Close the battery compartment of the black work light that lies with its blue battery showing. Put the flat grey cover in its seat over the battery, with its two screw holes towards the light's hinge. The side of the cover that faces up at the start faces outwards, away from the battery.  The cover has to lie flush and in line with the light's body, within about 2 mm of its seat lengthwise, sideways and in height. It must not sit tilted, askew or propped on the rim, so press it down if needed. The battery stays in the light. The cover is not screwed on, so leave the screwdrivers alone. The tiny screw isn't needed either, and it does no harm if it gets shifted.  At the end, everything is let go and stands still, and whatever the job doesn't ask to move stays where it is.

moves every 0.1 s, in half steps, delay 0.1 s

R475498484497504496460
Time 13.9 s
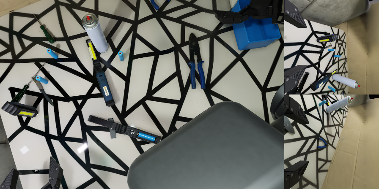C580 R563662360430557543554502584108e618644250 L418666230475559577595501530108e495621123

R452496466493508492460
R433490456494506490460
R433490456494508490460
R432492455493508492460
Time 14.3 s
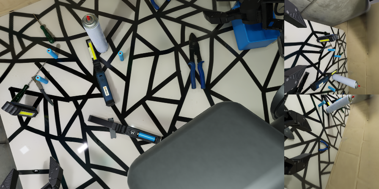C580 R554662353438565545561503579063e615646251 L418666230475559577595501530108e495621123

R432490455493506492468
R434492454494506490481
R437496453502502497493
R457498467494504494500
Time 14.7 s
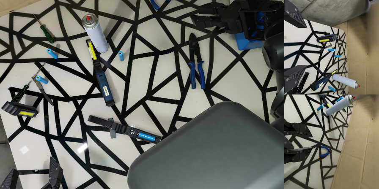C580 R542661344444568547565501576032e611648256 L418666230475559577595501530108e495621123

R461500464487508490500e565446601
R455500458484514484500e582428631
R447490440482518483500e600404648
R441476421480520482500e598392656
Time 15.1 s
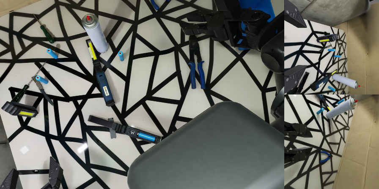C580 R534665342445570546564501577032e613647260 L418666230475559577595501530108e495621123

R441474400477524480500e586390661
R449486382469530478500e566392664
R464508372461536471500e537402663
R480534365455538466500e505420654
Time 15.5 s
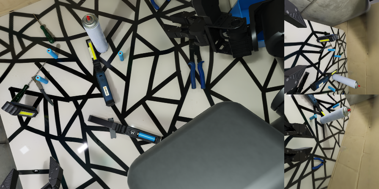C580 R518658335444567548566501575032e618639275 L418666230475559577595501530108e495621123

R490554366454536460500e472444640
R496564374458530456500e454448635
R488560387469522462500e447422647
R474544407479514472500e436394654
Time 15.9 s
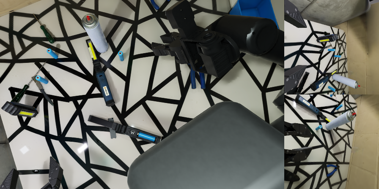C580 R512664317462583540578505563032e614630295 L418666230475559577595501530108e495621123

R472536420485512478500e413370658
R471534426487514481500e382358652
R471536429488516480500e346346643
R473538430489518478500e319346625
